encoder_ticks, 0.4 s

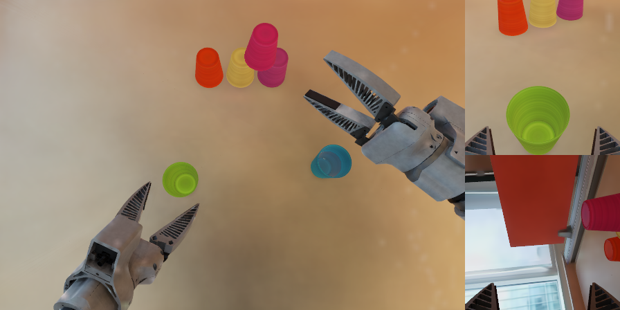R joints -70 -16 16 -108 120 -54 -13, 500 -104 262, 71 70 -8, -11 -1 -99, 85. L joints 108 66 -8 -146 -57 27 26, 332 162 108, 63 -31 -71, -43 -90 1, 96. Camera 298 61 626, 23 -5 -97, -4 -100 4
1251,1862,2228,823,3408,1436,1904,85,3279,2804,1953,382,1394,2353,2340,96

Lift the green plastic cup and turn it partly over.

1251,1862,2228,823,3408,1436,1904,85,3046,2780,2163,459,1408,2374,2351,97
